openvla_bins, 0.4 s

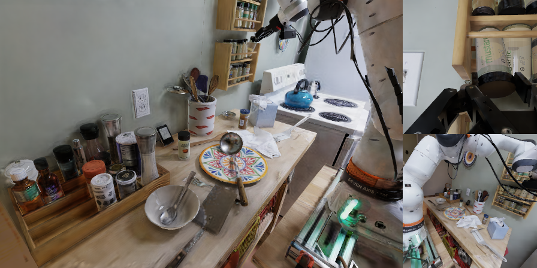R 313 -541 1110, -56 23 80, -72 35 -60, 50. Camera 459, 5 -89 -46

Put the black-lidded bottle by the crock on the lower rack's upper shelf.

127 129 129 127 129 126 29
